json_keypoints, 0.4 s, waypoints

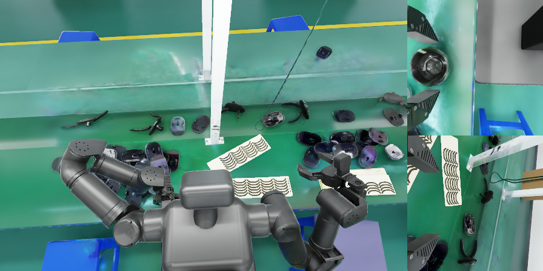R 262 -448 256, 74 32 -59, 38 -92 -2, 108. L 165 174 16, 0 0 -100, -5 100 0, 84. Camera -106 6 1226, 46 -2 -89, -6 -100 -1
{"right": {"points": [172.8, -486.4, 326.7, 237.5, -388.8, 257.6, 286.1, -507.0, 254.4]}, "left": {"points": [165.4, 173.4, 136.2, 162.7, 225.5, 16.3, 168.2, 121.7, 16.1]}}

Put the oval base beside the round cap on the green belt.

{"left": {"points": [165.2, 173.6, 147.8, 162.5, 226.8, 27.9, 168.3, 121.0, 27.7]}}
